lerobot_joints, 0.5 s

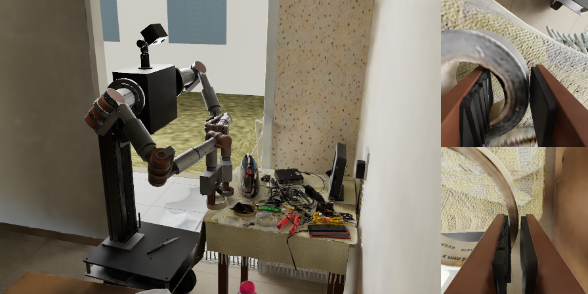R joints -40 55 36 -101 60 103 65, 391 -275 81, -1 -1 -100, -2 -100 1, 7. L joints -132 -114 156 -59 -30 95 74, 378 -51 42, -1 0 -100, -42 91 0, 24. Camera 933 -1683 876, -32 88 -34, 94 34 0
{"right_j1.pos": -40.4, "right_j2.pos": 55.4, "right_j3.pos": 36.4, "right_j4.pos": -101.1, "right_j5.pos": 60.1, "right_j6.pos": 103.5, "right_j7.pos": 65.2, "right_grip.pos": 9, "left_j1.pos": -131.6, "left_j2.pos": -113.9, "left_j3.pos": 155.5, "left_j4.pos": -59.0, "left_j5.pos": -29.7, "left_j6.pos": 95.1, "left_j7.pos": 74.3, "left_grip.pos": 33}

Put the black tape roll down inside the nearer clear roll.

{"right_j1.pos": -40.4, "right_j2.pos": 55.4, "right_j3.pos": 36.4, "right_j4.pos": -101.1, "right_j5.pos": 60.1, "right_j6.pos": 103.5, "right_j7.pos": 65.2, "right_grip.pos": 0, "left_j1.pos": -130.4, "left_j2.pos": -114.7, "left_j3.pos": 153.9, "left_j4.pos": -58.0, "left_j5.pos": -27.3, "left_j6.pos": 95.0, "left_j7.pos": 76.0, "left_grip.pos": 0}
